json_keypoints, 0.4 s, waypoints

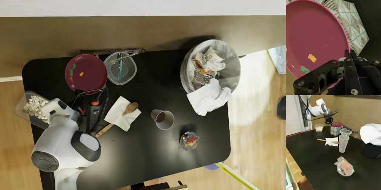R 735 256 146, 45 -13 -88, -85 22 -47, 4. Camera 760 121 840, -6 -20 -98, -5 -98 21
{"arm": {"points": [680.9, 271.2, 252.3, 745.6, 253.0, 152.1, 725.2, 258.2, 140.9]}}

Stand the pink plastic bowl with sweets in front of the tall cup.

{"arm": {"points": [659.4, 262.1, 281.7, 722.2, 240.6, 181.2, 705.3, 245.3, 171.6]}}
